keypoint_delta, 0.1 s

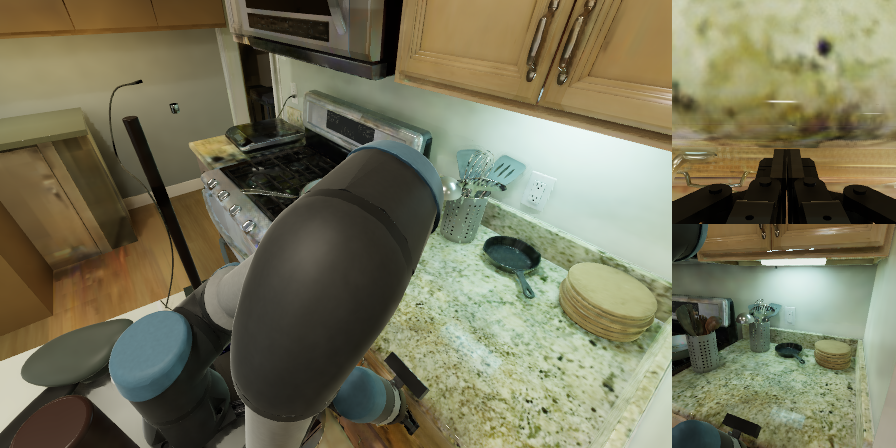R 147 743 315, 40 87 30, 59 1 -81, 1. Camera 664, 0 59 80, 100 0 0

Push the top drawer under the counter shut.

R503500501505500497500500505
